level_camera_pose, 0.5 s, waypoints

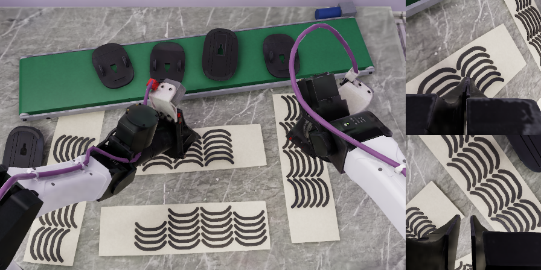R 216 745 317, 18 84 51, 79 19 -58, 15. L -2 799 343, 65 46 61, 76 -43 -48, 0. Camera 863, 2 92 39, 100 -2 0
R554686329518584551579519442015 L499700336565546561576457452000

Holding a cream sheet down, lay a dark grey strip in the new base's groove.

R531690328510599511528508404014
